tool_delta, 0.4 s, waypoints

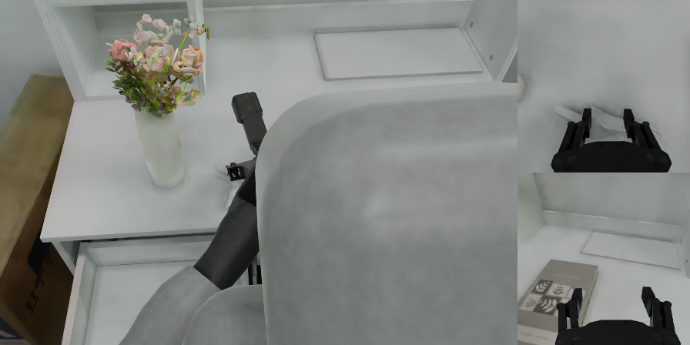R 381 533 576, -32 23 92, 94 -3 33, 72. L -25 721 605, -23 67 70, 95 0 31, 40. Camera 752, 0 78 63, 100 0 0

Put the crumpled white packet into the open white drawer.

L502477473493499510495
